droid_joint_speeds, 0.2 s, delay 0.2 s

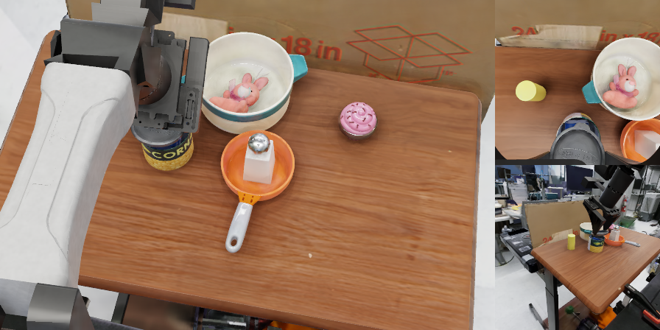R joints 8 136 128 -53 0 0, 536 71 89, 48 6 -88, 13 -99 1, 62. Camera 158 -144 798, 44 12 -89, 27 -96 0

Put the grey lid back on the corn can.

[0.00, 0.05, 0.01, 0.02, -0.01, -0.01, 0.31]
